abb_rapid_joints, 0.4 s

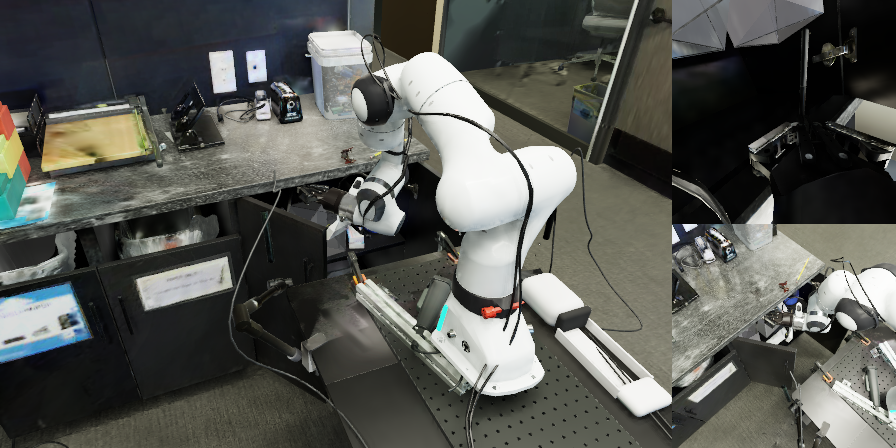R joints 11 65 -9 -102 145 92 -150, 704 197 322, 72 69 6, -68 68 27, 9. Camera -589 482 1097, 78 -25 -57, -30 -95 0
MoveAbsJ [11.1,65.2,-9.3,-101.7,144.9,91.9,-149.9], vmax, fine, tool0;
g_MoveTo 8.5;

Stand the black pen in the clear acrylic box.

MoveAbsJ [10.5,82.5,-8.0,-78.2,145.5,91.0,-148.7], vmax, fine, tool0;
g_MoveTo 0.0;
